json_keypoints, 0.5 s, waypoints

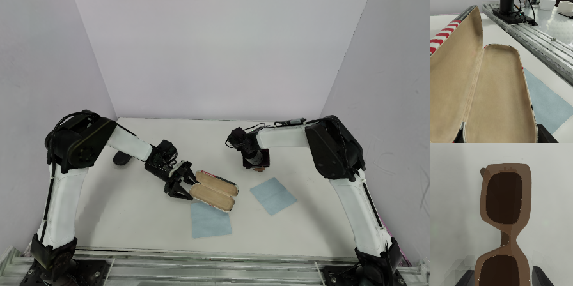R 428 -182 28, 48 -38 -79, -20 -92 33, 46. L 254 79 60, -42 -86 -28, -91 42 6, 55. Camera -182 4 656, 76 1 -65, 2 -100 1
{"right": {"points": [370.1, -136.1, 122.4, 434.7, -151.6, 17.1, 421.8, -212.5, 38.8]}, "left": {"points": [304.6, 182.5, 93.6, 220.5, 94.6, 62.0, 288.0, 63.2, 57.6]}}

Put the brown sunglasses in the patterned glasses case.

{"right": {"points": [336.1, -135.1, 222.4, 399.7, -142.7, 116.3, 397.3, -201.0, 137.2]}, "left": {"points": [304.6, 182.5, 93.5, 225.2, 92.4, 61.7, 283.2, 65.4, 57.9]}}
